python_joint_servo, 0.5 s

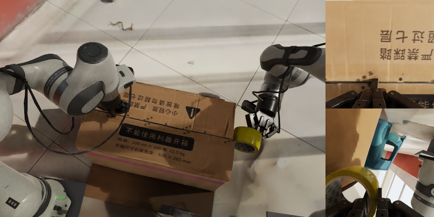R joints -6 49 16 -103 21 67 2, 293 -272 227, -97 26 -4, -23 -92 -31, 16. L joints -20 -23 -16 -157 -8 134 -27, 303 235 288, 0 1 -100, -7 -100 -1, 0. Camera -38 15 1151, 40 6 -91, 15 -99 0
right.servo_j([-0.102, 0.853, 0.272, -1.791, 0.371, 1.177, 0.035])
right.gripper.move(0.016)
left.servo_j([-0.357, -0.395, -0.278, -2.736, -0.132, 2.334, -0.464])
left.gripper.move(0.000)

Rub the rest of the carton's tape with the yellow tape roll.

right.servo_j([-0.095, 0.883, 0.271, -1.772, 0.373, 1.193, 0.033])
right.gripper.move(0.000)
left.servo_j([-0.360, -0.378, -0.283, -2.752, -0.137, 2.353, -0.469])
